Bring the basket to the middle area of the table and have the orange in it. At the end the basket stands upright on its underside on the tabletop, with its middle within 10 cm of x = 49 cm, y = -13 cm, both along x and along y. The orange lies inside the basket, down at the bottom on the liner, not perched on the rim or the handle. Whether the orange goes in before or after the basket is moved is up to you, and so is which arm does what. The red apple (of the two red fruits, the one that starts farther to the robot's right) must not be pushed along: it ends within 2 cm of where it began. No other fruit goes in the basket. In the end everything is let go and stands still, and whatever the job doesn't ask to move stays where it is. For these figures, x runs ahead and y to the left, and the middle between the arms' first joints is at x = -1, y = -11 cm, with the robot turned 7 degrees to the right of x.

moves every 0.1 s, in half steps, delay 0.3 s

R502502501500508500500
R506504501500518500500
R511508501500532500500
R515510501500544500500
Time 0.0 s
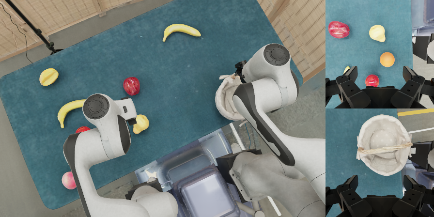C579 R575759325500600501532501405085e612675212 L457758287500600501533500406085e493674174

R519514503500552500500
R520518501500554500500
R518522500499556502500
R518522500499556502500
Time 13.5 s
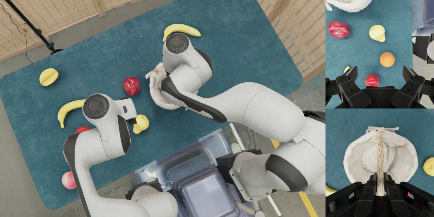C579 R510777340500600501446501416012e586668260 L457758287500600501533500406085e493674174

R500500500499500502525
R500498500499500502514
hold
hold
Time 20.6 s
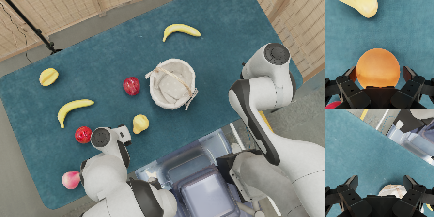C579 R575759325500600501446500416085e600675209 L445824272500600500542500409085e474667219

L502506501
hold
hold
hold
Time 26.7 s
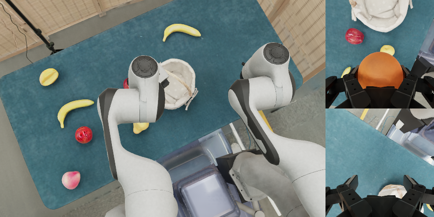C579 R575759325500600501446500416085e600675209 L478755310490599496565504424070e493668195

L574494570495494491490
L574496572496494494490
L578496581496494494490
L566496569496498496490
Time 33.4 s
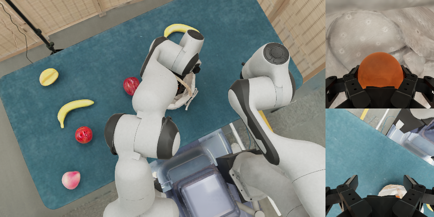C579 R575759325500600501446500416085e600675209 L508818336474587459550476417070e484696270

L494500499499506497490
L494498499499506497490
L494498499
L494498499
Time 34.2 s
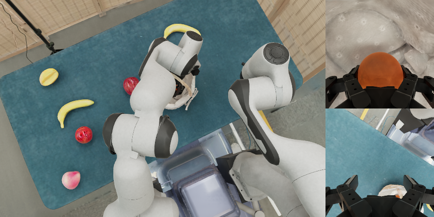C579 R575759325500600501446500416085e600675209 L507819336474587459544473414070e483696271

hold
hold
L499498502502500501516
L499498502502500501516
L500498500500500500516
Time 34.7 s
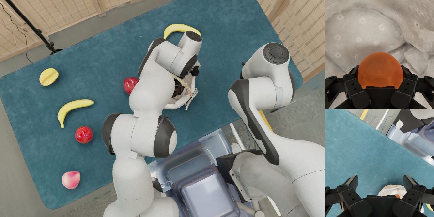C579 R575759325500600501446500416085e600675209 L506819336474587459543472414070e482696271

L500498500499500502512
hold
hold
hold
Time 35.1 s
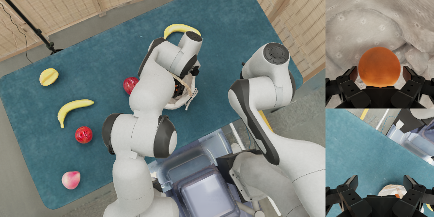C579 R575759325500600501446500416085e600675209 L506819336474588459543473414085e482696271

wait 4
L503486504505486507500
L505476509510472512500
L508464515514460516500
L510454516515454519500
L516446517516452517500
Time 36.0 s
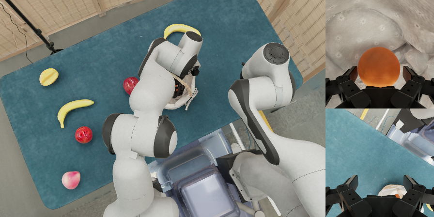C579 R575759325500600501446500416085e600675209 L507819336474587459545474415085e483696270

L522442520518452513500
L528438525520452510500
L531436529521452508500
L533424537521456502500
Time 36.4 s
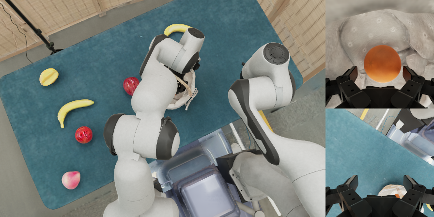C579 R575759325500600501446500416085e600675209 L507814339473588462563486424085e484695269

L537414543524462496500
L541400547521472495500
L542390550517478493500
L540376542510484494500
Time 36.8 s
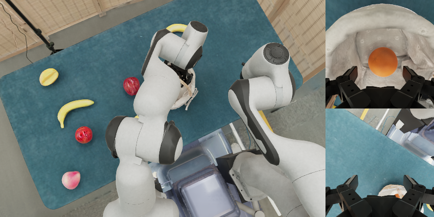C579 R575759325500600501446500416085e600675209 L511805345476591467578498437085e486692267

L534370535503488495500
L526380520500490496500
L519396512498492495500
L514436503498494495500
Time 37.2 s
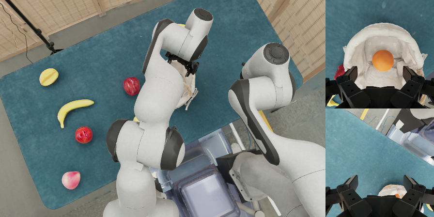C579 R575759325500600501446500416085e600675209 L515789352479594473582502443085e487689264

L510468498498494495500
L509492495496496494500
L510500494496496494500
L510500494497496492500
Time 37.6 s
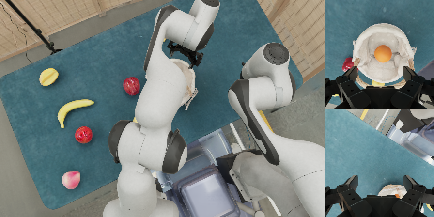C579 R575759325500600501446500416085e600675209 L517774355479594474583503445085e489688262

L510500494497496492500
L506500496498498495500
hold
hold
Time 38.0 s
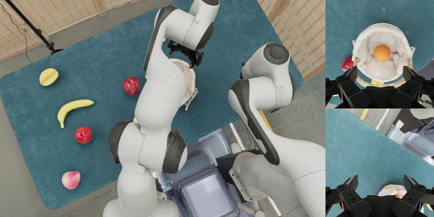C579 R575759325500600501446500416085e600675209 L517773354480594473584502445085e489688262

hold
hold
hold
hold
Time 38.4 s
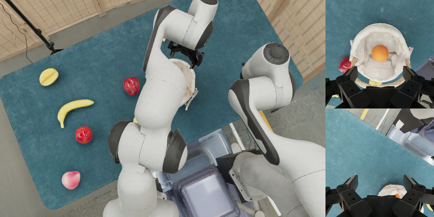C579 R575759325500600501446500416085e600675209 L518774354482594472584500446085e489688262

hold
hold
hold
hold
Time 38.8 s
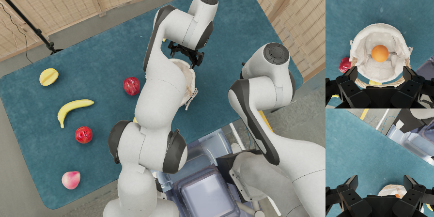C579 R575759325500600501446500416085e600675209 L518774354482594472584500446085e489688262

hold
hold
hold
hold
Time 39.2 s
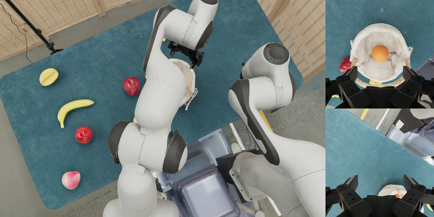C579 R575759325500600501446500416085e600675209 L518773354482594472584500446085e489688262

hold
hold
hold
hold
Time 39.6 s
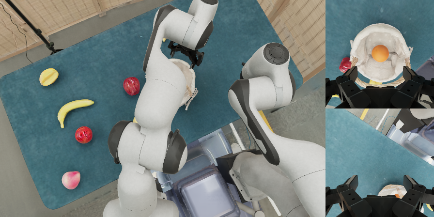C579 R575759325500600501446500416085e600675209 L518773354482594472584500446085e489688262

hold
hold
hold
hold
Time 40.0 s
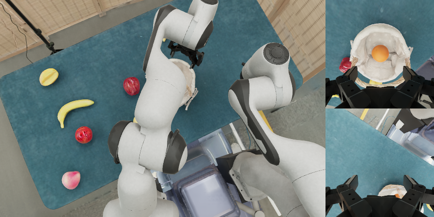C579 R575759325500600501446500416085e600675209 L518773354482594472584500446085e489688262

done
